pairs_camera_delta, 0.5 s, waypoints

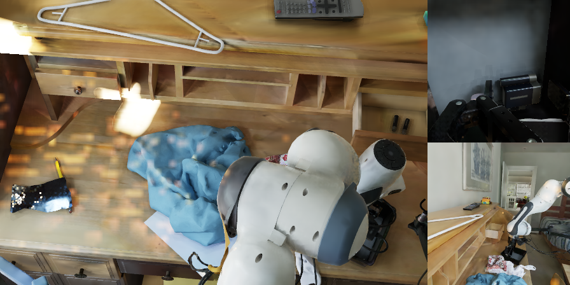R 318 168 1487, -7 43 90, -85 -50 17, 63. Camera 1352, 0 -56 -83

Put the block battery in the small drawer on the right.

position x=+7 y=-2 z=+12 rotation rx=+0.5 ry=+0.6 rz=-0.2 grip=-1
